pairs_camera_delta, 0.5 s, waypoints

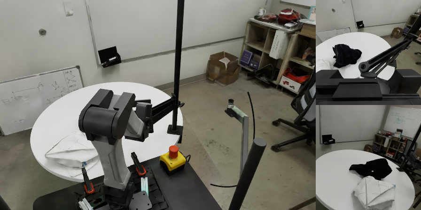R -78 106 980, -12 -13 98, 99 -8 11, 51. Camera 847, 0 -81 -58

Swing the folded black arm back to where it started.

position x=-81 y=-104 z=+62 rotation rx=+16.9 ry=-2.2 rz=+2.1 grip=-1
